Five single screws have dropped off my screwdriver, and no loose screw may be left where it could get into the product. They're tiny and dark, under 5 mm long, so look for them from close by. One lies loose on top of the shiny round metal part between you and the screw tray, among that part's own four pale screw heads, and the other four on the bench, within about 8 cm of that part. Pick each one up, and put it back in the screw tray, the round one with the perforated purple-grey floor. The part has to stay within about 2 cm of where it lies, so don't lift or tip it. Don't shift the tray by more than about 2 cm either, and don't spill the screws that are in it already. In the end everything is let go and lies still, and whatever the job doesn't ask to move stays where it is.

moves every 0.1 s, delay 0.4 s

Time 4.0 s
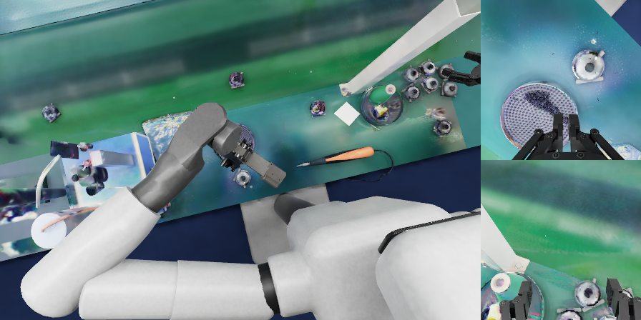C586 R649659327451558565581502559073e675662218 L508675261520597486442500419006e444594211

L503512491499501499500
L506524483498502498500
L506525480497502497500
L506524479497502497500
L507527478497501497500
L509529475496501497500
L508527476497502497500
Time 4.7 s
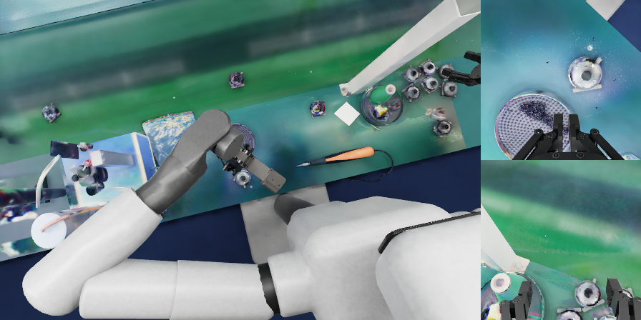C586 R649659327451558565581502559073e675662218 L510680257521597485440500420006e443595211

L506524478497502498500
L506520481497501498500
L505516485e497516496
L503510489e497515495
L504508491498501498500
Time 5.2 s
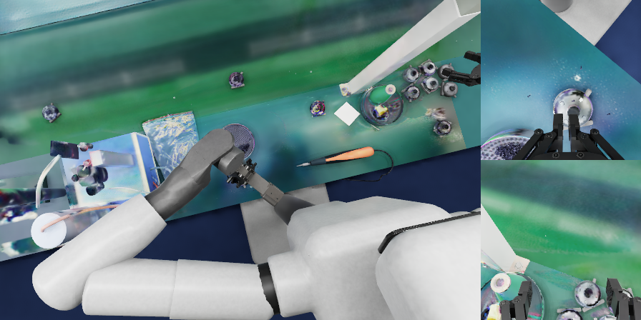C586 R649659327451558565581502559073e675662218 L513693248525595481437500422006e442600210

L502508493
L501508494499501499500
L501507494
L502507495499500499500e499509497
L502507494498500498500e499510497
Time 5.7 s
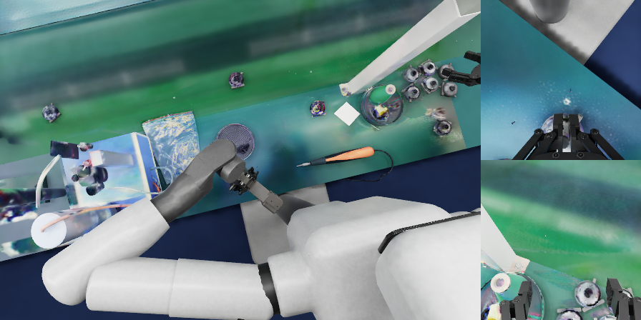C586 R649659327451558565581502559073e675662218 L515699242527594478436500423006e441605209

L502506494
L500504497
L500502499
hold
hold
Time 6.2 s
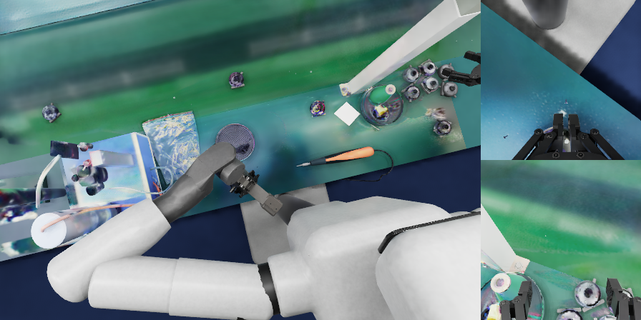C586 R649659327451558565581502559073e675662218 L516702239528593476435500424006e441607209

hold
L503505496
L505507494
L507507492
L505505494
L503506496
L502507497
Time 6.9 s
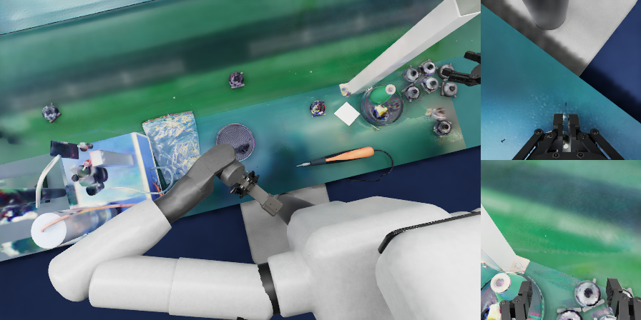C586 R649659327451558565581502559073e675662218 L517704239529593476436500423006e441608209

L501507498e500508501
L500507499e500509500
L500506500
L500504500
L500502500
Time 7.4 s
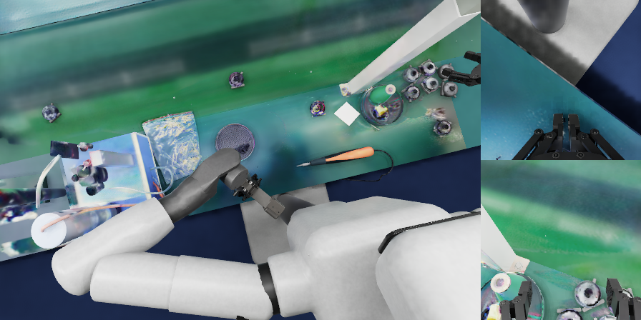C586 R649659327451558565581502559073e675662218 L519707237529593476435500424006e441609211

L499502500
L499502500500500500505
L499502499500500500505
L499502499
L499502500
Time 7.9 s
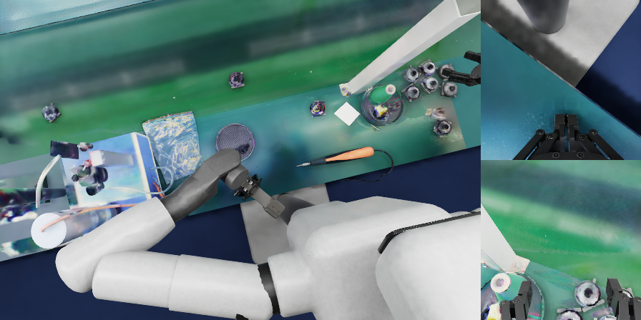C586 R649659327451558565581502559073e675662218 L519708237529593476435500424003e441611211

L499502500
L499502499500500501496
L499502499
L499502499
hold
hold
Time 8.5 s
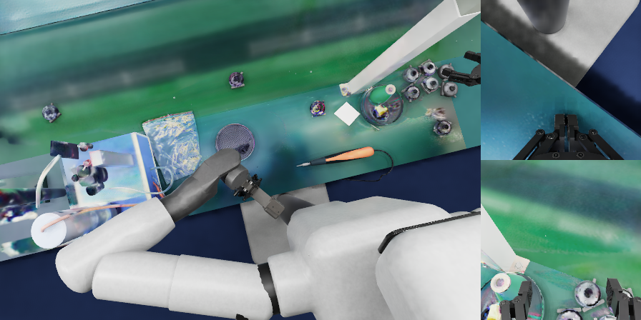C586 R649659327451558565581502559073e675662218 L519708237529593476435500424002e441611211

L499494499500500500507
L499487499
L495482505
L490481511
L492488510
L496496506
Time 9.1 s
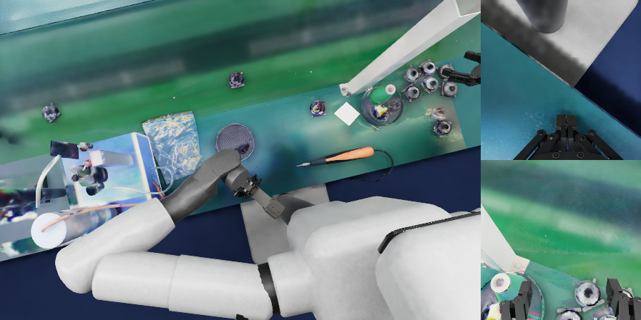C586 R649659327451558565581502559073e675662218 L519707236529593476436500424001e441611210

hold
hold
L496497516500497501500
L492495530501494502500
L493496524502496502500
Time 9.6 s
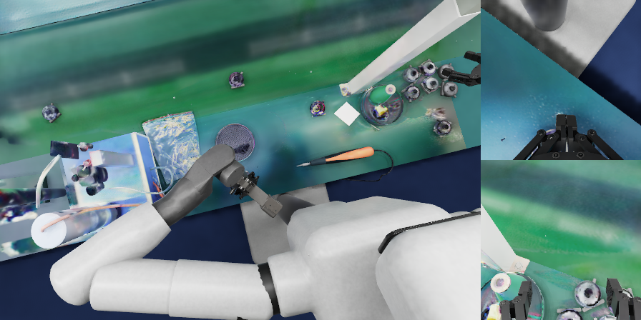C586 R649659327451558565581502559073e675662218 L516702238529593476435500424001e441609207

L494498523502496502500
L493498530502495502500
L493498530502495502500
L493499530502495502500
L492500534502495502500e506491520
L492501532501495502500e506491520
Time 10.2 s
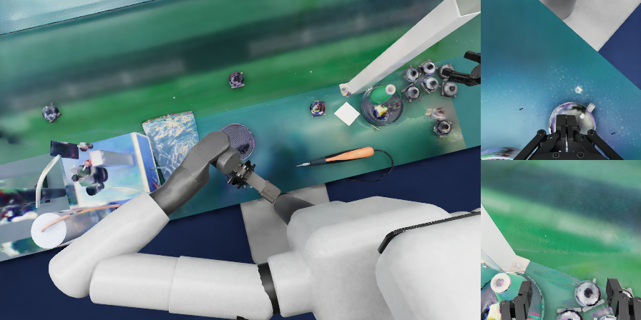C586 R649659327451558565581502559073e675662218 L513700249528594479442500419001e441608211

L491503530501495502500
L493504528501495502500
L494504525501496502500
L497503517
L498504514501497501500
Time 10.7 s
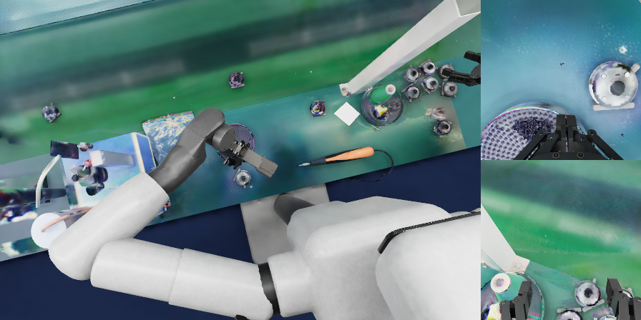C586 R649659327451558565581502559073e675662218 L509700264527595484449500414001e444605219

L498504512501497501500
L498504511e505494510
L499504509500498500500e505493510
L497503508
L497502508500498501500
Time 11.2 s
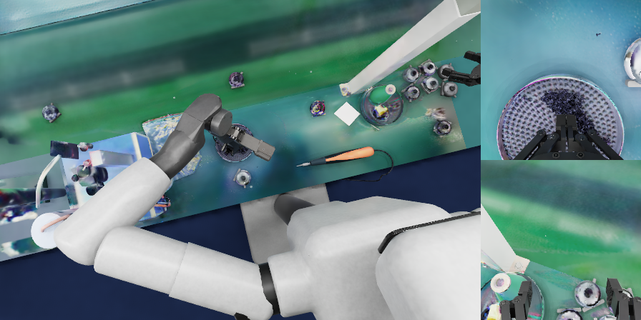C586 R649659327451558565581502559073e675662218 L507702274525596487455500411001e446605225

L499502508
L499503507
L500502505500499500500
L501501502500499500514
L501500501500500500507
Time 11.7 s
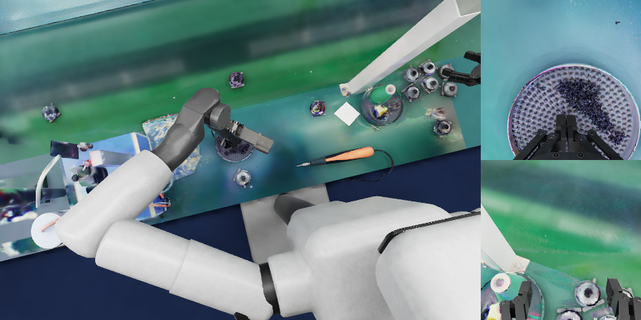C586 R649659327451558565581502559073e675662218 L505704278525596488458500409001e447603228

hold
hold
hold
hold
hold
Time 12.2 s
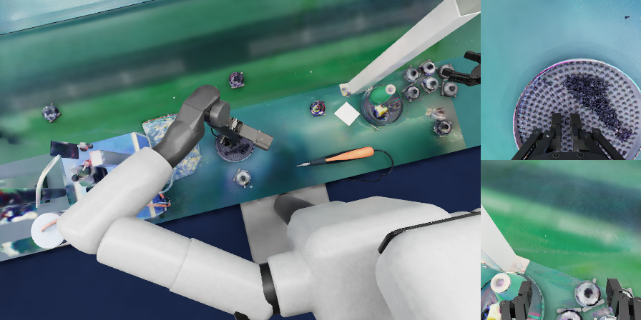C586 R649659327451558565581502559073e675662218 L505704280524596489459500409008e447603229

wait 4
L494496487501496502500
L487491474502492503500
L484489468502491503500
L484489468502491503500
L489492476501494502500
L490496477501494502500
L488499476501494503500
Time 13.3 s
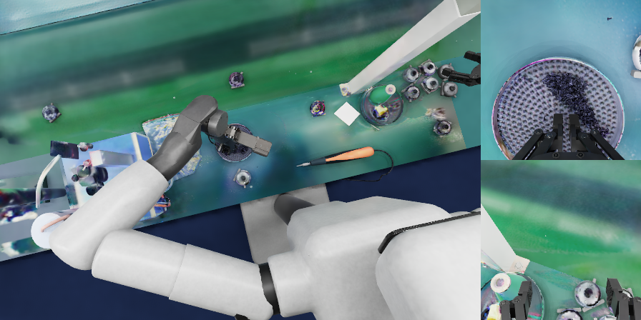C586 R649659327451558565581502559073e675662218 L502702274522597491465500406006e445603221

L489500476501494502500
L495500487501496501500e498512476
L496503490500497500500
L496507489500497500500
L496508489500497501500
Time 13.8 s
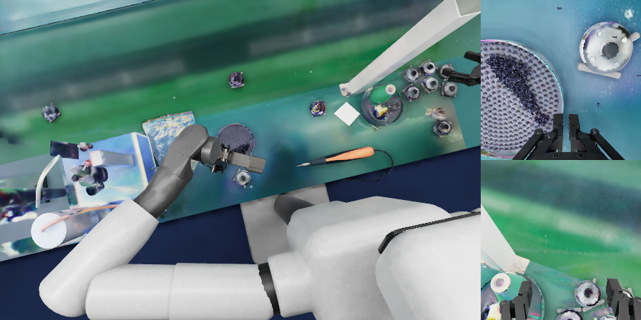C586 R649659327451558565581502559073e675662218 L495700261518598495476500403006e441606203

L497506491500497501500
L498505493
L498505493500498501500
L498505493
L498504493501498500500
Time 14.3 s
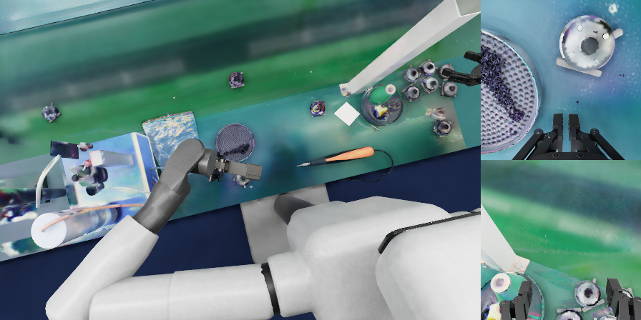C586 R649659327451558565581502559073e675662218 L493702256517599497482500402006e440610195

L498504495
L499502497
hold
hold
hold
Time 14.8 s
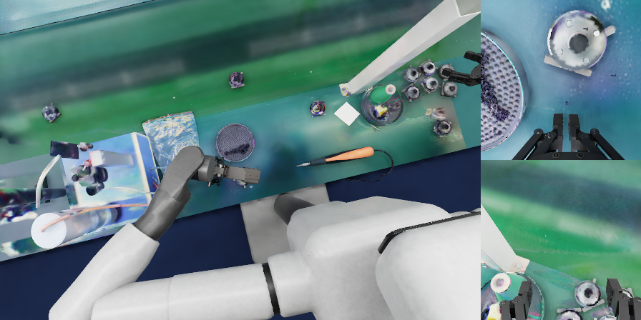C586 R649659327451558565581502559073e675662218 L491705253516599498485500401006e441611191

L507505499
L513509498500499501500
L512507497
L508504497
L503503499
L502503499
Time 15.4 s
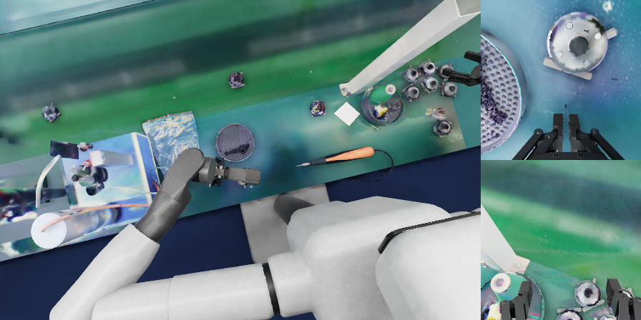C586 R649659327451558565581502559073e675662218 L492706253515599499486501401006e441611191

L501504500
L500504500
L499502499e500505499
L500502499e500505499
L500502499499500500495
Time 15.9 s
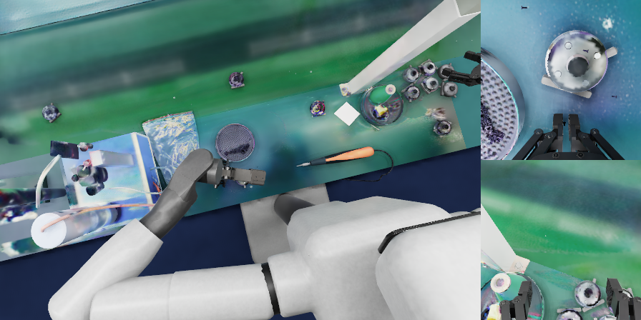C586 R649659327451558565581502559073e675662218 L495708252515599498486500401006e440611195

L500501499499500500495
hold
hold
hold
L499496499500500500507
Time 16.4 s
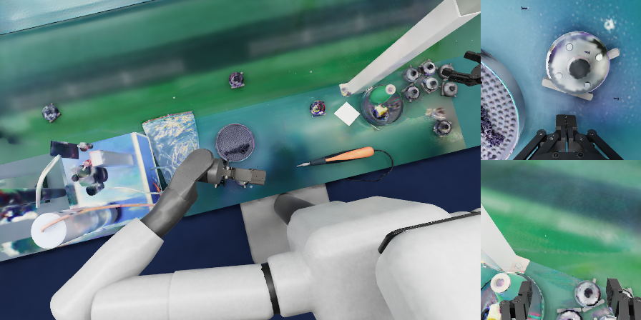C586 R649659327451558565581502559073e675662218 L495709252515599498486500401001e440612195

L500491500
L496483503
L492478504
L494485505
L498494504
L500498502
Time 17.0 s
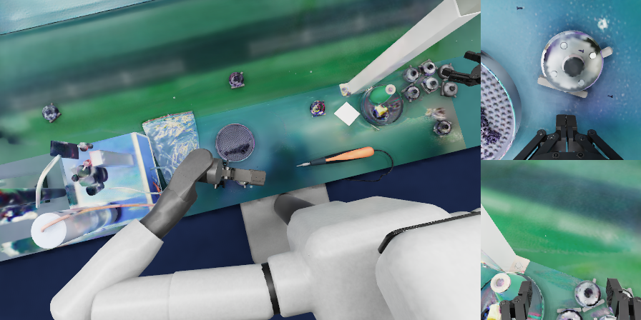C586 R649659327451558565581502559073e675662218 L495707251515599497486499401001e440612194

L500498502
L500498502
L500498502
hold
hold
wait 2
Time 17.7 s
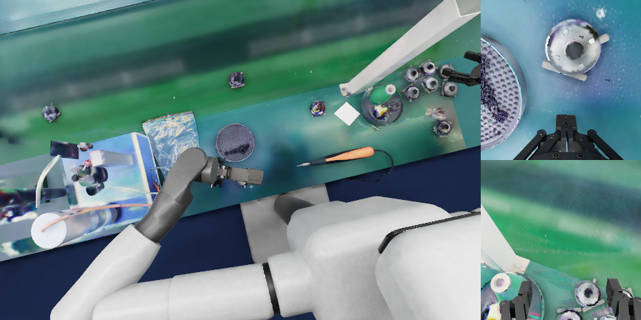C586 R649659327451558565581502559073e675662218 L493702252515599497486500401001e441612191

L502498511500508499500
L503496522500516499500
L502496534500517500500
L503498534500514500500
L502499530500511500500
L501501518499507500500
L501504514499506500500
L502507512499506500500
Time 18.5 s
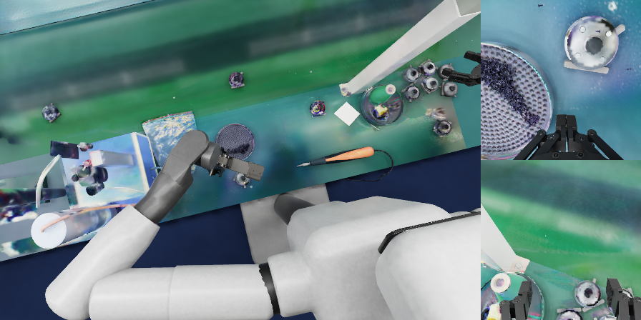C586 R649659327451558565581502559073e675662218 L494701261516599495467500406001e440609202

L502507512500505500500
L501507510500504499500e505491517
L501506508500504499500e505490515
L498504508499503501500
L500503507499503501500
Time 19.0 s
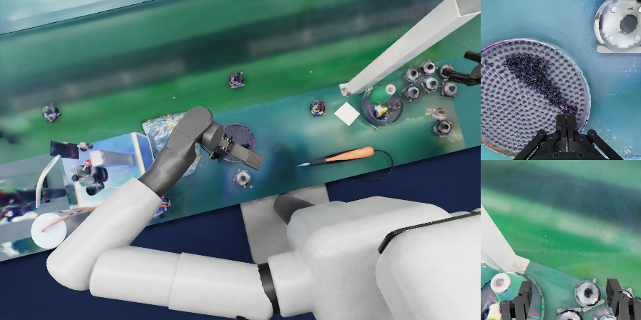C586 R649659327451558565581502559073e675662218 L495702270515599492454500411001e442606215

L500504507500503500500
L501505506500503500500
L500504504
L500502502500501500514
L500501501500500500507
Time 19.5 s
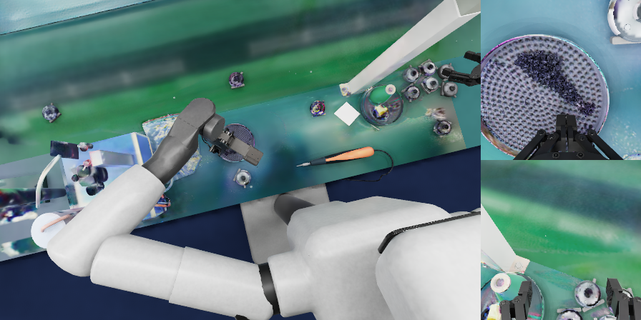C586 R649659327451558565581502559073e675662218 L496703274515598491448500414001e444604221

hold
hold
hold
hold
hold
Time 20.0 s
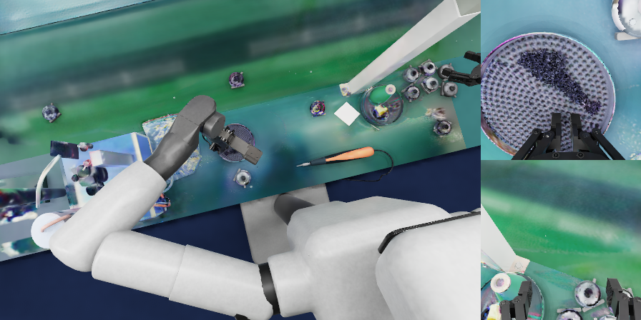C586 R649659327451558565581502559073e675662218 L496704275515598490447500415008e445604222

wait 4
L505495489499506499495
L511489478499512499495
L515488471500513499500
L517491468500512499500
L515493469499510500500
L515495471499509500500
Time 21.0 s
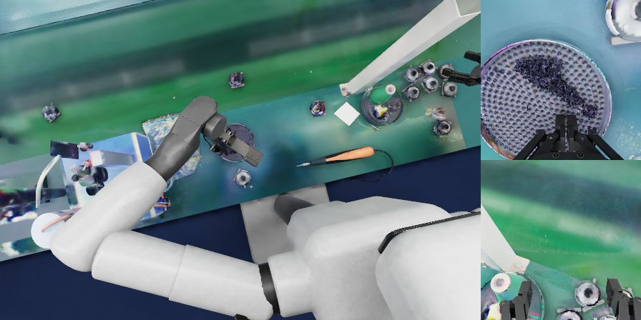C586 R649659327451558565581502559073e675662218 L497703273515598489442500418001e445604222

L513497474500508499507
L511498476500508499500
L509498481500506500500
L506498487499504500500
L504499490499504500500
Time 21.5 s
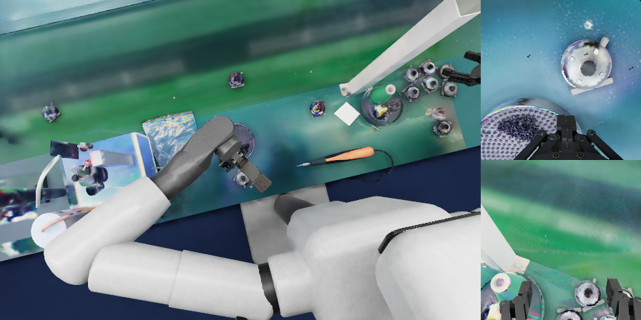C586 R649659327451558565581502559073e675662218 L505700259514598486428500430000e443603217

L504500490500505500500
L504501490500505500500
L504501491499504500500
L504501492499504500500
L504501492500505500500
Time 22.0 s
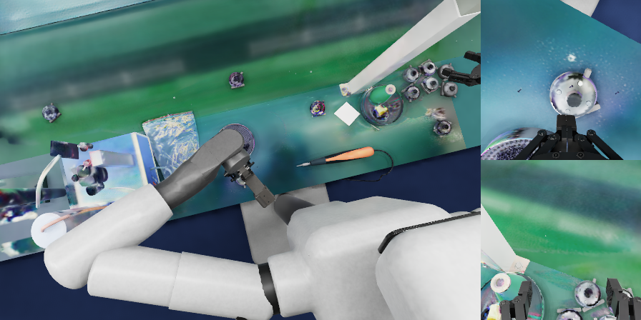C586 R649659327451558565581502559073e675662218 L509700252513598484422500437000e443603216

L503500491500505500500
L503500493
L501500497
hold
hold
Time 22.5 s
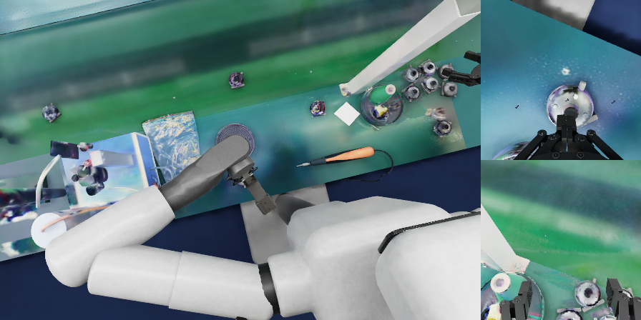C586 R649659327451558565581502559073e675662218 L510700248511598483418500443000e443603216

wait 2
L501504495
L503506492
L505506490
L503504493
L502505496
L501506498
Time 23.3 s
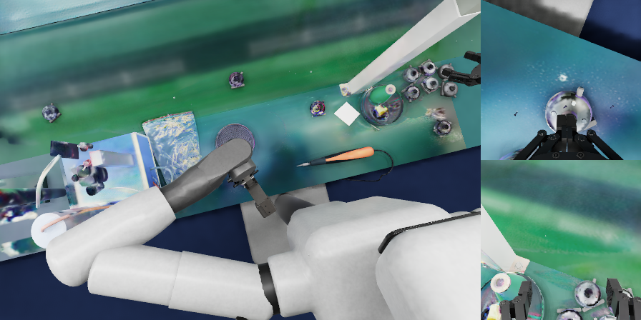C586 R649659327451558565581502559073e675662218 L511701246511598483417500445000e443603217

L501506499
L500505500
L500505500
L500504500
L500503500
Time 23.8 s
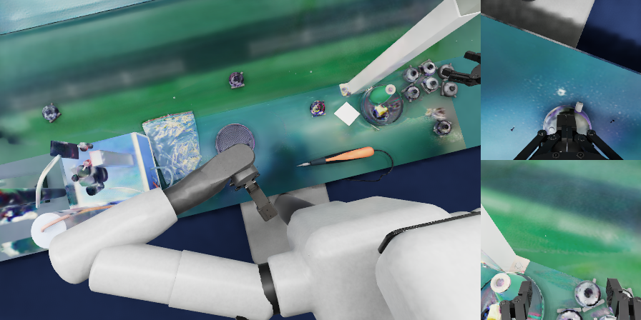C586 R649659327451558565581502559073e675662218 L512703244511598483417500445000e443604217

hold
hold
hold
hold
hold
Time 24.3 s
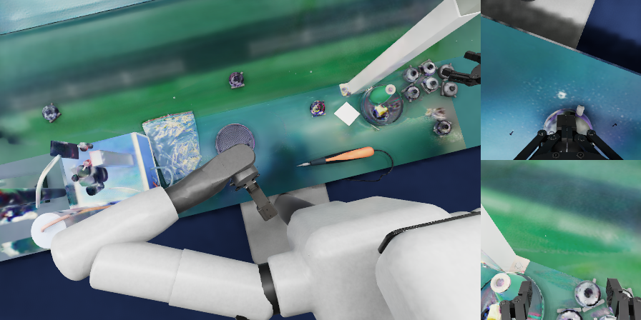C586 R649659327451558565581502559073e675662218 L512705244511598483417500445000e443605218

L500501500
L501501500
L502501500
L502500499
L502500499
L503500499
L503500498
L503499498
L502497498
L500494499
L497491501
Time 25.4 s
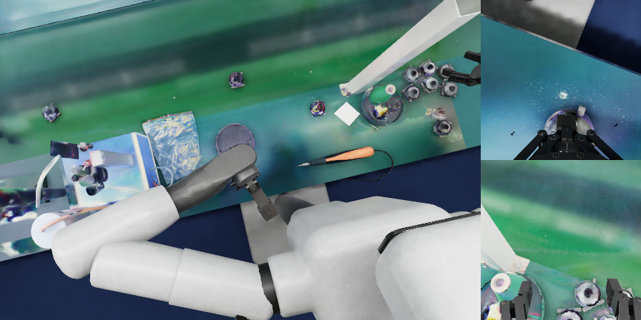C586 R649659327451558565581502559073e675662218 L513705244511598483417499445000e443605219

L497492505
L497494507
L496496508
L496496507
L497497505
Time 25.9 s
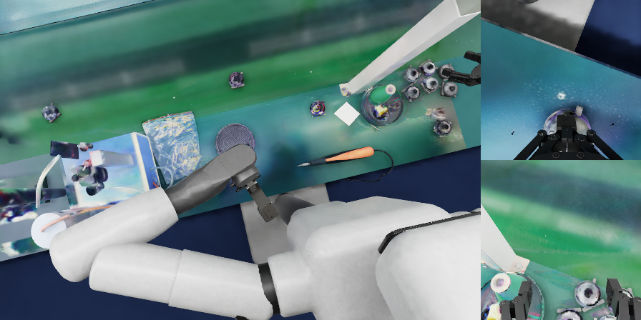C586 R649659327451558565581502559073e675662218 L513703243511598482417499445000e443604218

L498498503
L499499502
hold
hold
L501500499500507499500
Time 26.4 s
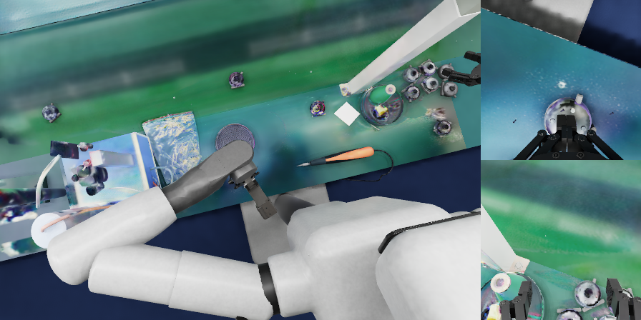C586 R649659327451558565581502559073e675662218 L511701245511598482416499445000e443604217

L503501496500515499500
L504505495500519500500
L504507494500520500500
L502508495500516500500
L501508496499511500500
L500506497499505500500
L500505499
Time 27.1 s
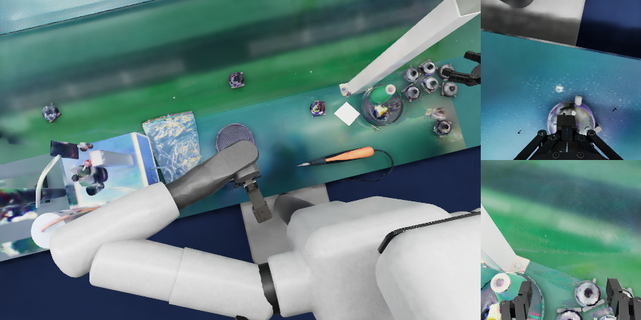C586 R649659327451558565581502559073e675662218 L512702244508598481407500463000e444603220

L501503499
hold
L502501499
L502501499
L503501499
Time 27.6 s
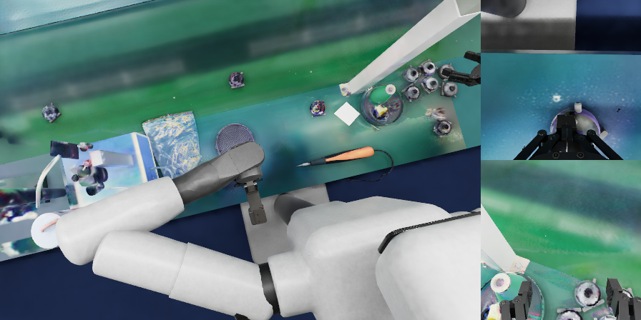C586 R649659327451558565581502559073e675662218 L512705244505598480403500476000e446603225

L503500499
L503500499
L503501499
L503498499
L502496499
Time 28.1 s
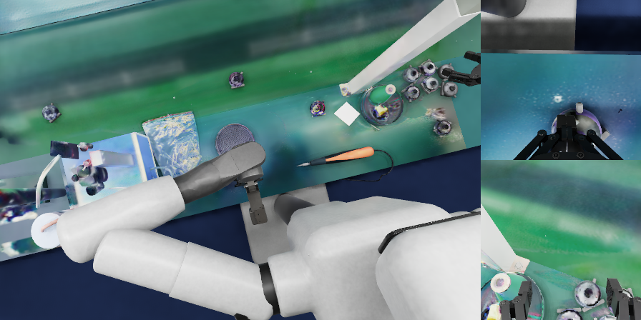C586 R649659327451558565581502559073e675662218 L513705244505598480403500476000e446603225

L500492499500509500514
L499489500500517500508
L500490503501521500505e509486513
L500492505501521500500e510485516
L500495505501521501500
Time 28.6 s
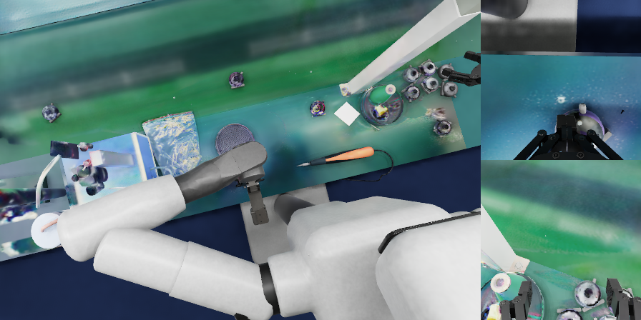C586 R649659327451558565581502559073e675662218 L514704243505598479402500478001e447603226

L501497507501520500500
L502498507500520500500
L501499507500520500500
L501500504500512500500
L502500500500504500500e504495505
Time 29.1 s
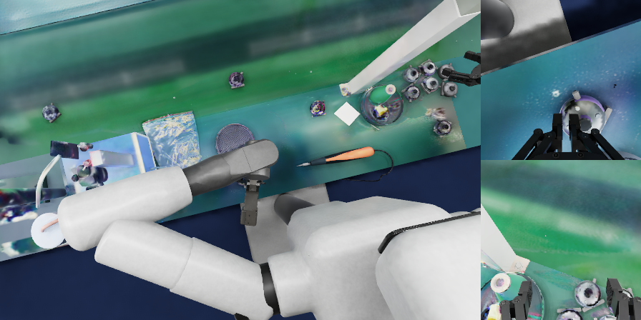C586 R649659327451558565581502559073e675662218 L513700244497598479401500514007e450598232

L501501499e503495503
hold
hold
hold
hold
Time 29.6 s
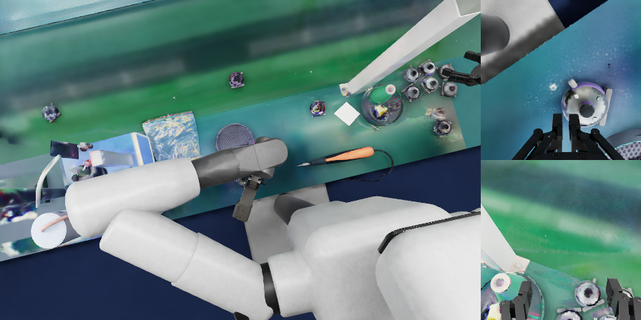C586 R649659327451558565581502559073e675662218 L514699246493598480406500534007e453596237

L498503496500501500500
L497506493500503500500
L497507491
L498505492
L499505495
L500507497
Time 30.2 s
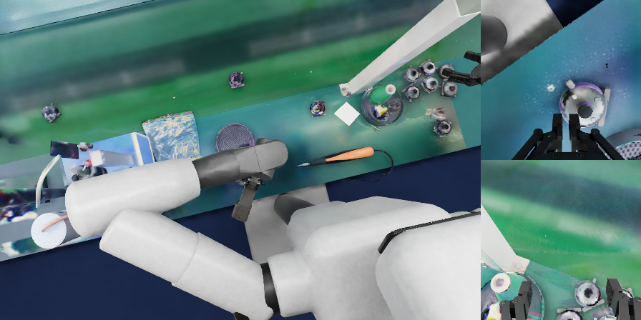C586 R649659327451558565581502559073e675662218 L513700246492598481407499536007e453596237

L500507497
L499507498
L499507499
L500505499
L500502499
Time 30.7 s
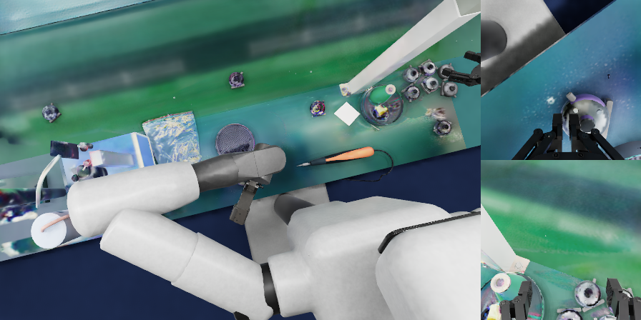C586 R649659327451558565581502559073e675662218 L513703244492598481407500537007e453598236

hold
hold
L500502499
L500503499
L500503499
